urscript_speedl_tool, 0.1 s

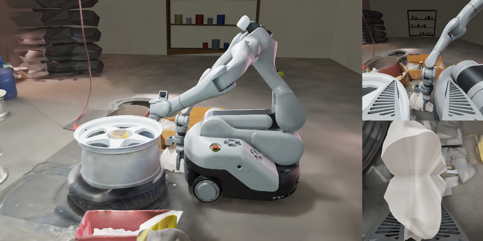R -7 1035 1935, -3 100 5, 34 -4 94, 69. L -67 560 1686, 13 34 93, 99 0 -14, 118. Camera 1073, 0 34 94, 100 0 0

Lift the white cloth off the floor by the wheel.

speedl(in_tool([0.012, 0.005, 0.001, -0.02, 0.02, -0.04]), a=5) # right
rq_move(138) # right
speedl(in_tool([0.000, 0.000, 0.000, 0.00, 0.00, 0.00]), a=5) # left
rq_move(1) # left
